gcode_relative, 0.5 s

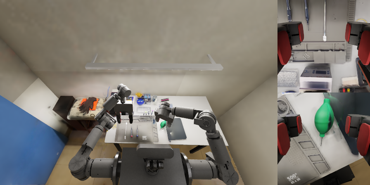R 441 -193 85, 12 -15 -98, -48 -87 8, 106. L 434 216 120, -20 0 -98, 5 100 -1, 106. Camera -59 67 1219, 63 1 -78, 1 -100 0

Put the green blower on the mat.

T1 G91 G1 X11.6 Y-14.0 Z-53.4 A0.3 B-0.2 C-3.9 S105.8
T2 G91 G1 X0.0 Y0.0 Z0.0 A0.0 B0.0 C0.0 S105.3
